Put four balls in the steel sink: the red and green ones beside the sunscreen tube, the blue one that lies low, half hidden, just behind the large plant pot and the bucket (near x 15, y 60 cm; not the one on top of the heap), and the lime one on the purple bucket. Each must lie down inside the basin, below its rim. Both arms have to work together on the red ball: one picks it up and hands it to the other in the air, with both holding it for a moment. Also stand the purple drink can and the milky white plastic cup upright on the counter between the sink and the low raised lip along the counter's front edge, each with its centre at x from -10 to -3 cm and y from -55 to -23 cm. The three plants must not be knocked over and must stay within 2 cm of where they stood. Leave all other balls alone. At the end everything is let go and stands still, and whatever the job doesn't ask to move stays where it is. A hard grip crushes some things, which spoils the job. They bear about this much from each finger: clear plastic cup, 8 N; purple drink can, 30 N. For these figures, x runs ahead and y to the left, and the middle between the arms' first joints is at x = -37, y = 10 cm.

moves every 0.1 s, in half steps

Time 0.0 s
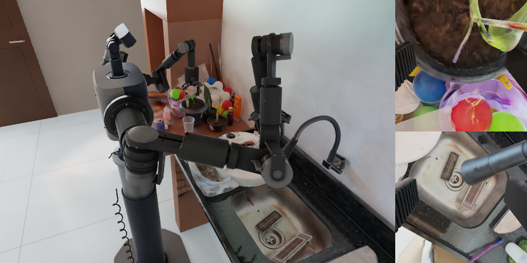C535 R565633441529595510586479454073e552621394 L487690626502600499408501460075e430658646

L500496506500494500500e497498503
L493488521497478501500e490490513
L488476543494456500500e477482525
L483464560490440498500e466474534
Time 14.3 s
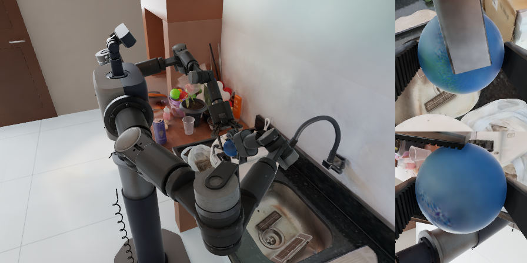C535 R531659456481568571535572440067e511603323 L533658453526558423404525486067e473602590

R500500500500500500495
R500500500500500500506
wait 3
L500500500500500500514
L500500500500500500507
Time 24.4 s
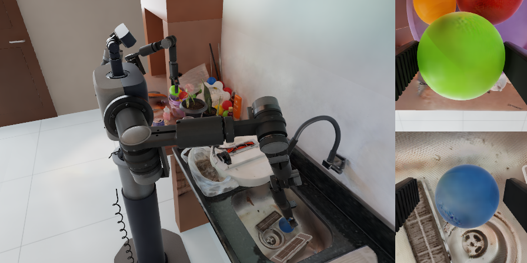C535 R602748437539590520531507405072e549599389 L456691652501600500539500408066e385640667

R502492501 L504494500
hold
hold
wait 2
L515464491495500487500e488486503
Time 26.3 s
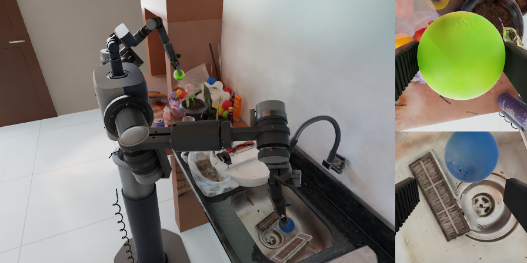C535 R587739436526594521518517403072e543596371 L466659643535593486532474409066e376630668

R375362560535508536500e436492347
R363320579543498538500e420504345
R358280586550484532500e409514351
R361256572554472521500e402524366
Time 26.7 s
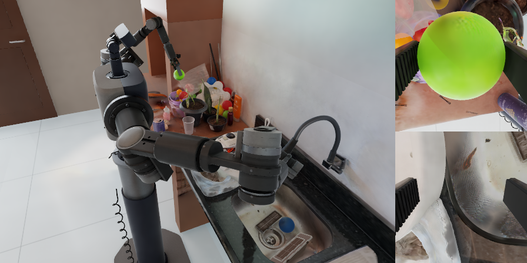C535 R560707450501589545515544412072e530596344 L466659643535593486532474409066e376630668

R367256548554466512500e403530385
R380288521547468502500e412534409
R407338504536474496500e432530435
R445402496521484496500e459520463
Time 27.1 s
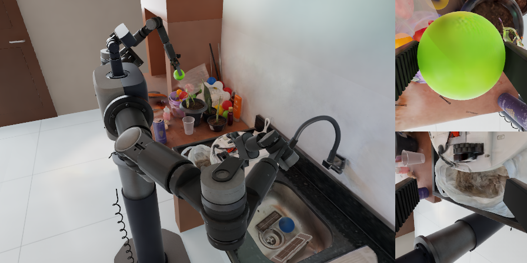C535 R532662456482569570533571438072e513602325 L466659643535593486532474409066e376630668

R482462497508494497500e484508487
R498492499
hold
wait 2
L509500493499504497500e504500500
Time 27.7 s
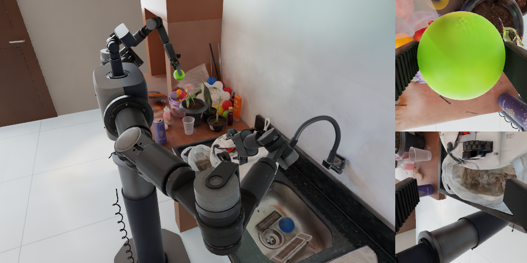C535 R531659456481568571534572440072e511603324 L467659643536592486532474409066e377630668

L538500472498512495500e523500501
L572502441495524491500e554498501
L606500408495536487500e583498498
L632498378494544482500e607494493
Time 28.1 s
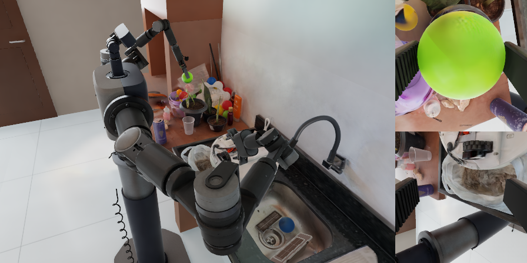C535 R531659456481568571534572440072e511603324 L484659629540589476511469405066e389630668

L646494344493552480500e628490484
L650492314493556475500e644486472
L650492283495560472500e653480456
L637494258497562471500e661474437
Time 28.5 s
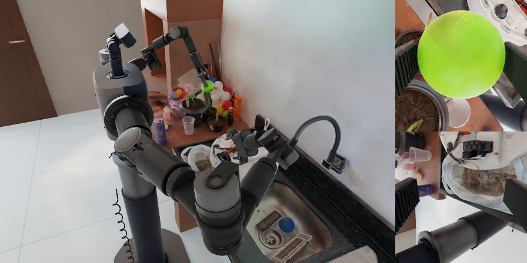C535 R531659456481568571534572440072e511603324 L516657589542579455465468412066e418627661

L618494239498562469500e662468419
L598498226499562467500e657464401
L573504223501560466500e646462386
L547510223504558465500e632460371
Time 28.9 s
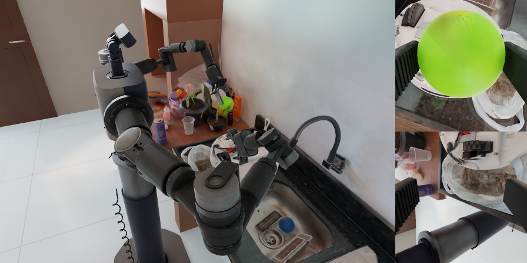C535 R531659456481568571534572440072e511603324 L536656533537568437424483437066e448620641

L523516234505554463500e616462364
L501524249507550464500e595464362
L485528272506546466500e577468363
L473528300505540467500e560472373
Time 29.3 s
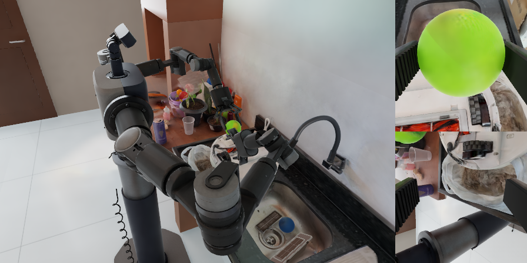C535 R531659456481568571534572440072e511603324 L537659484531560426406508467066e466613615

L468530333505534472500e543476388
L467528367506528476500e531482407
L471520403503520484500e519488430
L480514444502512490500e511494459
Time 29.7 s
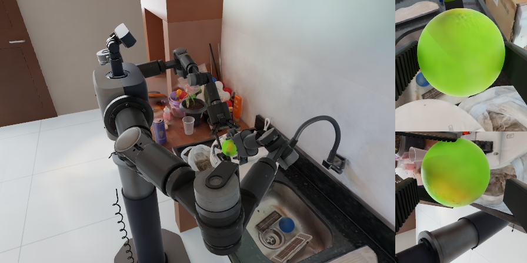C535 R531659456481568571534572440072e511603324 L532664459527557423404524485066e472610598

L493506480502504496500e503498484
L498502495
hold
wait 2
L506488492e501488487
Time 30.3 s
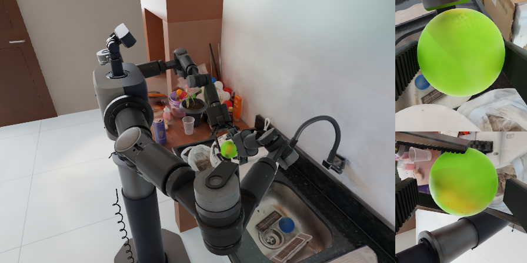C535 R531659456481568571534572440072e511603324 L531664457526558423404525486066e473609596

L512466471e502460464
L513458464e501454457
L507476479e499474476
L500494494
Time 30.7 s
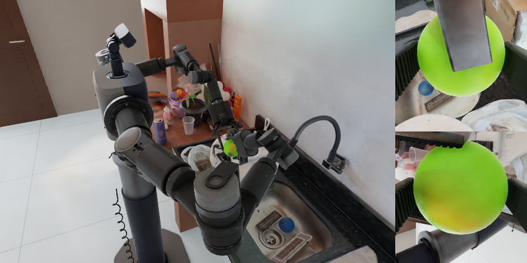C535 R531659456481568571534572440072e511603324 L533658453527557422404525486066e473603591

hold
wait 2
R500500500500500500495
R500500500500500500495
R500500500500500500495
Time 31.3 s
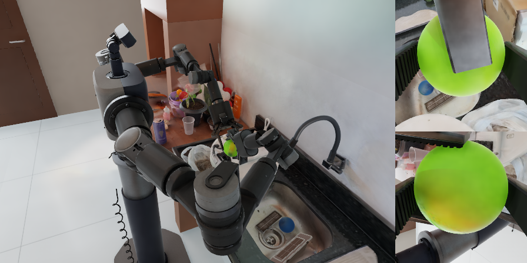C535 R531659456481568571534572440068e511603324 L533658453527557423404525486066e473603590

R500500500500500500492
R500500500500500500492
R500500500500500500492
R500500500500500500495
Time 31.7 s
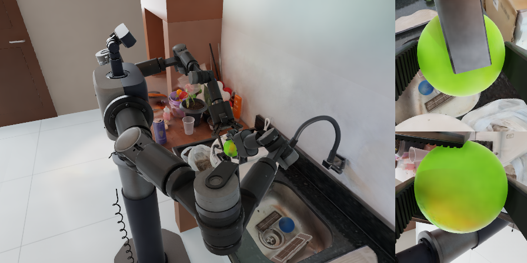C535 R531659456481568571534572440066e511603324 L533658453527558423404525486066e473603590

R500500500500500500506
hold
hold
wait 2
L500500500500500500514
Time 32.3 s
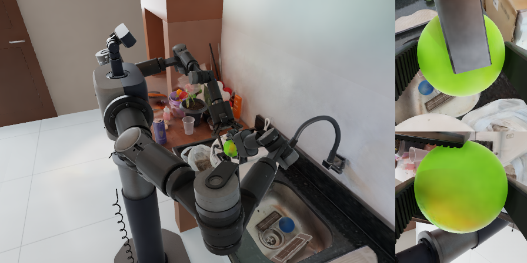C535 R531659456481568571534572440066e511603324 L533658453527558423404525486067e473603590

L500500500500500500508
L500500500500500500507
hold
hold
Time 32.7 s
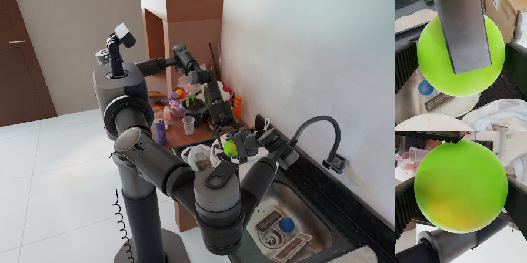C535 R531659456481568571534572440066e511603324 L533658453527558423404525486072e473603591

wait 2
L496494509
L495486517
L495482522
L494482524
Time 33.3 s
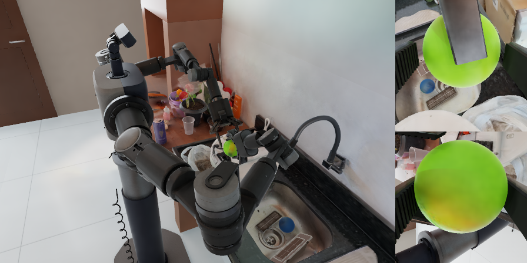C535 R531659456481568571534572440066e511603324 L532656456527557423404525486072e472601593

L496490514
L500496504
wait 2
L506502507499498502500e500504504
L519506527502492505500e499506513
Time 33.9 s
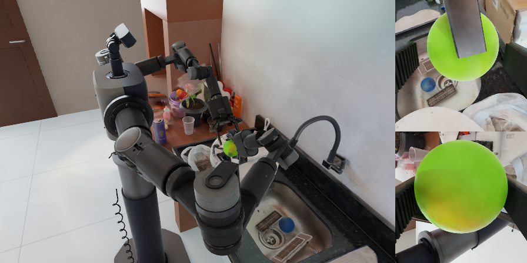C535 R531659456481568571534572440066e511603324 L533655458527558423404524485072e471601596

L539510556504482510500e497510523
L558512585504474517500e494514534
L572518613504466521500e491518546
L583526643505456524500e488522554
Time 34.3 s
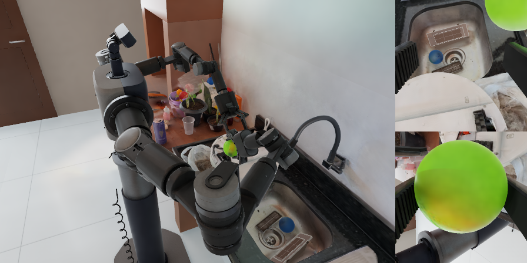C535 R531659456481568571534572440066e511603324 L545659478534565432407512465072e470604603

L585532670506448526500e484526563
L585538696505442530500e480530568
L577544719505434530500e475534570
L566550740504428532500e470536572
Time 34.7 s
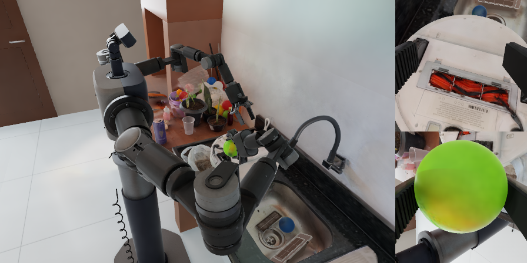C535 R531659456481568571534572440066e511603324 L561668520544577454432496427072e466610616

L545556753502426531500e465536572
L526558763503422529500e462536571
L501558765505420530500e461536566
L480556759504420528500e459534561
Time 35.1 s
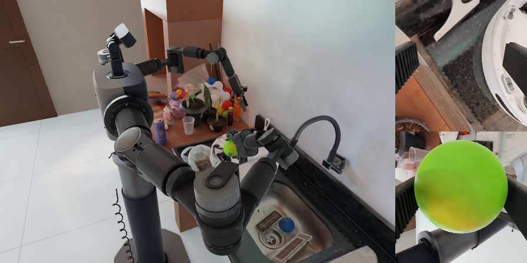C535 R531659456481568571534572440066e511603324 L565679575544588483485488402072e458617629

L462552744503422523500e458532558
L444548726504428521500e459530552
L436540699505434519500e462528543
L434534667504442517500e467522536
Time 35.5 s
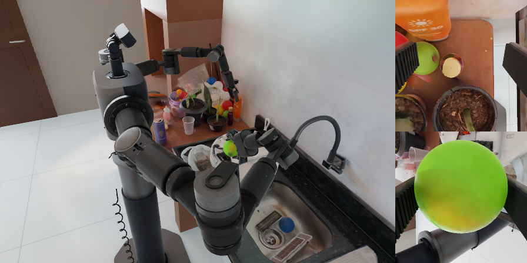C535 R531659456481568571534572440066e511603324 L553688619533594507538493408072e451622639

L440526633503454512500e471518529
L452518599503466508500e477514523
L470512555502480505500e486508513
L487506521501492503500e496502505
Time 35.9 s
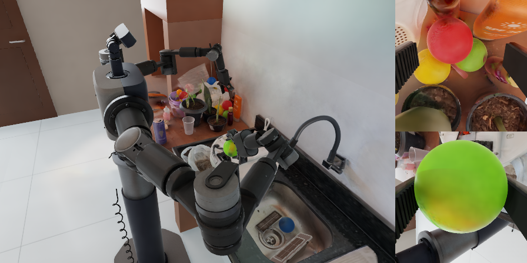C535 R531659456481568571534572440066e511603324 L545691637526596515557497418072e446624643

L497502503
hold
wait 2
R515522500495504502500e510496508
R557586498484514502500e533488529
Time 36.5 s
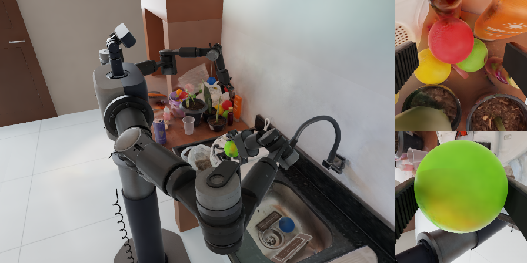C535 R534663456483570570533571437066e514602326 L545691637525596515558497418072e446624643

R606672486466522499500e565478558
R630742459450524494500e590476590
R636778425442520484500e603484615
R632782393438510476500e604498630
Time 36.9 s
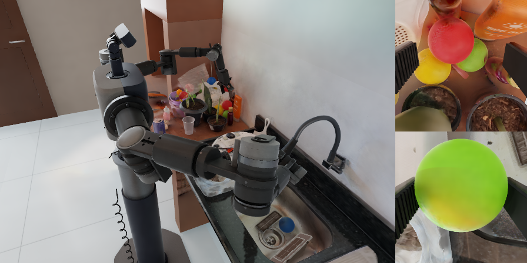C535 R564712444502590543525541412066e530599343 L545691637525596515558497418072e446625643

R619748383443496471500e596512638
R601696395450486470500e577522632
R577636424463482474500e555524608
R545576460478484484500e531518570
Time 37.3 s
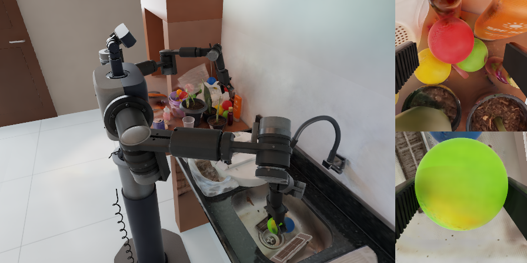C535 R584748425519597515537507407066e544602365 L545691637525596515558497418072e446625643

R513530484492492494500e514508530
R501508498
hold
hold
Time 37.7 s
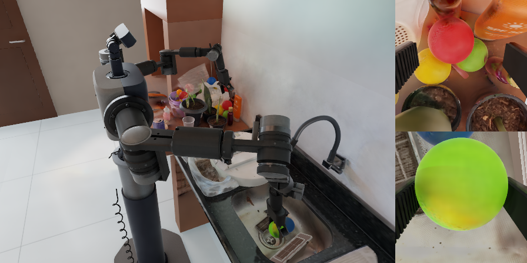C535 R585750424520597513539504408066e545603369 L545691637525596515558497418072e446625643

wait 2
L499532508505500504500e505514493
L496592520513500510500e515538480
L492606518515502511500e516546478
L491562505508502508500e507526488
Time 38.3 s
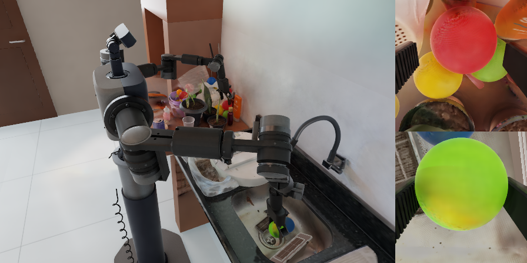C535 R585750424520597513539504408066e545603369 L543707640520595522557507418072e449631640

L496518498
hold
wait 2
L507506503
L516514504
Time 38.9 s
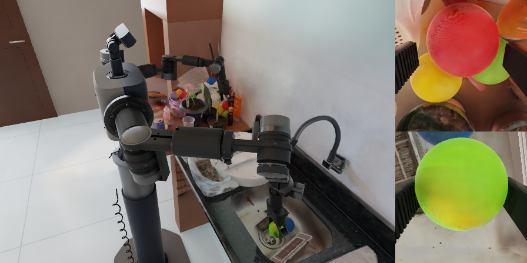C535 R585750424520597513539504408066e545603369 L545708641520595522557507418072e449632639

R500510500 L513516505
R500518500 L507516505
R498524499499502502500 L503516503
R500524500 L503516503
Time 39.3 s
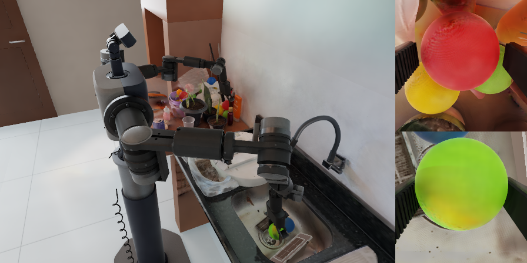C535 R585754423520597512538504408066e546605370 L547711642520595522557507418072e451632638

R500514500 L502510501
R498510499 L502510501
R500512500 L503512503
R500510500500500500514 L501508503500500500495
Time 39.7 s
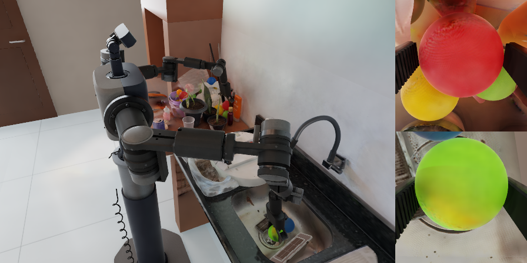C535 R585756423520597512538504408066e546607371 L547713642520595522557507418072e451633637

R500504500500500500509 L500504500500500500495
R500500500500500500508 L500502500500500500495
L497502501500500500492
L498500499500500500492
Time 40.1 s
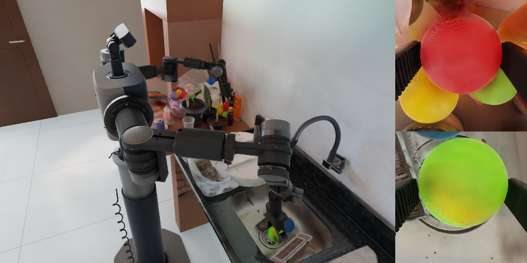C535 R585756423520597512538504408073e546607371 L548713642520595522557507418067e451633637

L500500500500498500492
L500500500500500500495
L498502499500500500495
L500500500500500500506
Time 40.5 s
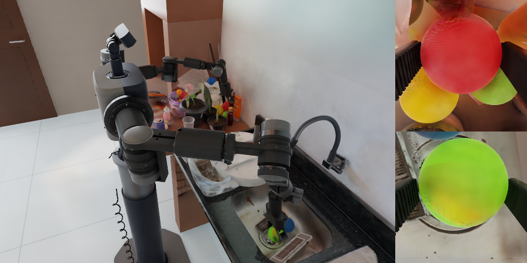C535 R585756423520597512538504408073e546607371 L548713642520595522557507418066e451633637

hold
R500488500 L497490497
R500476500 L493478495
R502472501 L492474492
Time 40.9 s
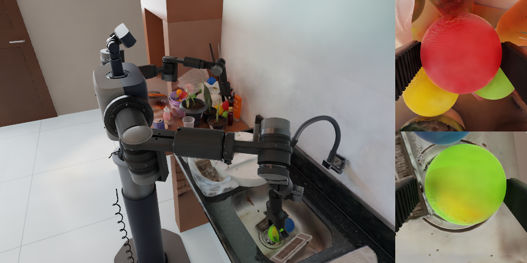C535 R585754424520597513539504408073e546605370 L546711641520595523557508418066e451633638

R502470501 L492472492
R502470501 L494472493
R502470501 L494472493
R502482501 L497482497
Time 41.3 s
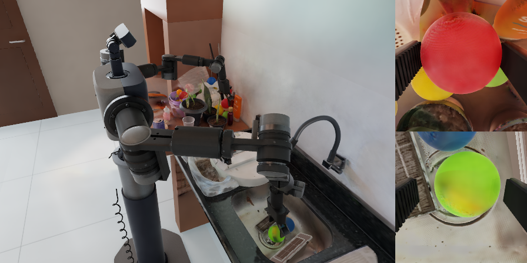C535 R586748425520597513538504408073e545602369 L545707640519595523557508418066e450631639

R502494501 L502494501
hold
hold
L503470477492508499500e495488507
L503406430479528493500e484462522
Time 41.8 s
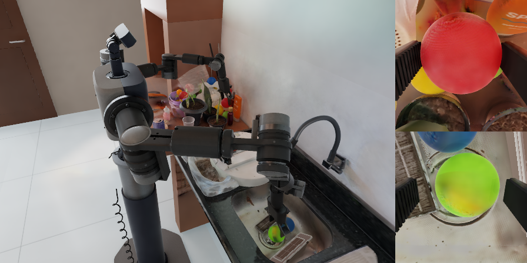C535 R586748425521597513538504408073e545601368 L544702635521596517552503415066e449629640

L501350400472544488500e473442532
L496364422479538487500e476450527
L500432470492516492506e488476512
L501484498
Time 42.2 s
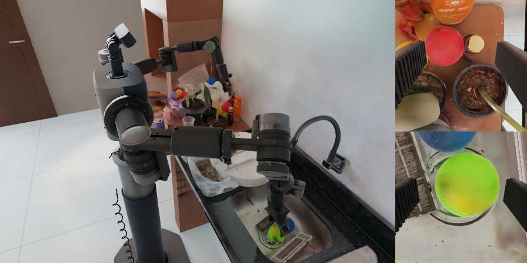C535 R586748425521597513538504408073e545601368 L544681623529596501534490406060e445621645

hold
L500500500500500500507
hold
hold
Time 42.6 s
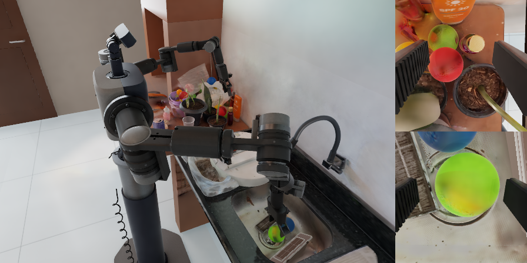C535 R586748425521597513538504408073e545601368 L544681623529596501534490406057e445621644

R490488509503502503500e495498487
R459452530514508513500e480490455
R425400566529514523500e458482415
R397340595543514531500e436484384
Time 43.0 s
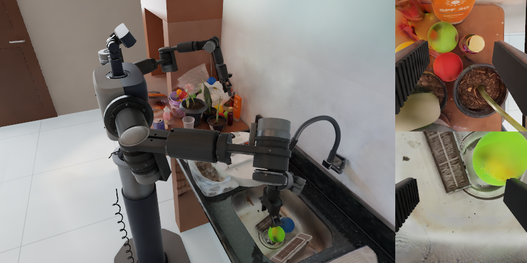C535 R576738431511597521532517407073e541600360 L544681623529596501534490406057e445621644

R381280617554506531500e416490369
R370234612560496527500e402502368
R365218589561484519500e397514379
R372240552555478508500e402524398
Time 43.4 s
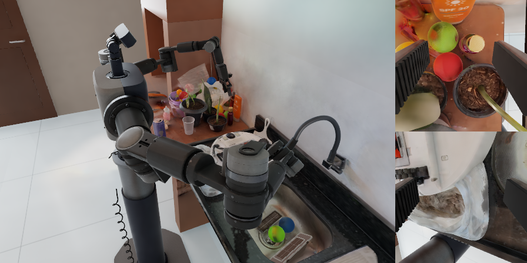C535 R543682454487578561528562427073e521600333 L544681623529596501534490406057e445621644

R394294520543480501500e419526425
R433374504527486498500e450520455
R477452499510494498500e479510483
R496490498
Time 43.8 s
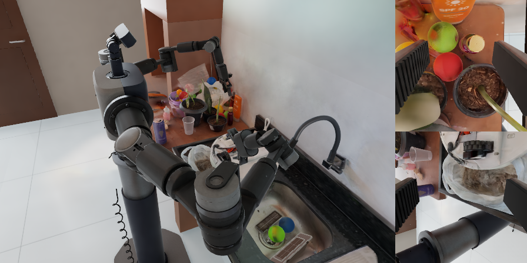C535 R531659456481568571534573440073e511603324 L544681623529596501534490406057e445621644

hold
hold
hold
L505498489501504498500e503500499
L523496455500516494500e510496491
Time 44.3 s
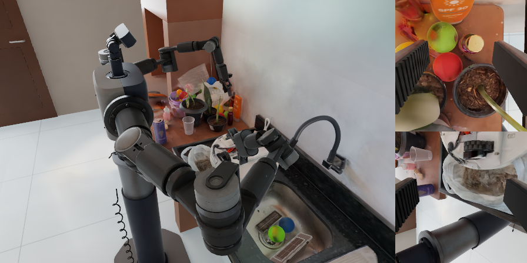C535 R531659456481568571534572440073e511603324 L545681621530595500531490405057e446621644

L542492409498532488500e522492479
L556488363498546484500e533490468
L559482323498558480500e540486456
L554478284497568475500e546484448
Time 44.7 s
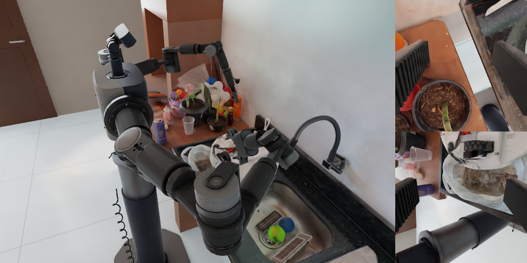C535 R531659456481568571534572440073e511603324 L557678590540590485493487401057e453619637

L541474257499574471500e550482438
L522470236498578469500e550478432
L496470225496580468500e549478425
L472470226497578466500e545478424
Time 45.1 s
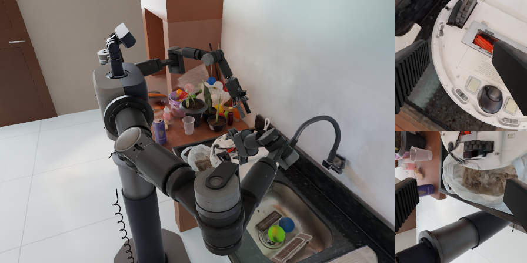C535 R531659456481568571534573440073e511603324 L561671535545579458437494422057e462615623

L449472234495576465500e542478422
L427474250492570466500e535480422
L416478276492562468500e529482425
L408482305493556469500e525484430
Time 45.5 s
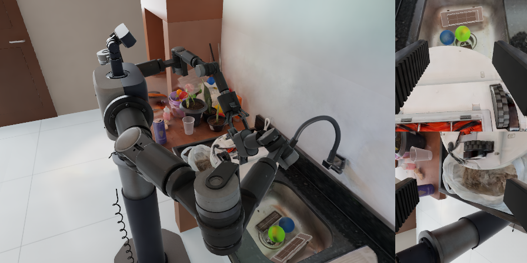C535 R531659456481568571534572440073e511603324 L547665485536565433408512462057e469611608

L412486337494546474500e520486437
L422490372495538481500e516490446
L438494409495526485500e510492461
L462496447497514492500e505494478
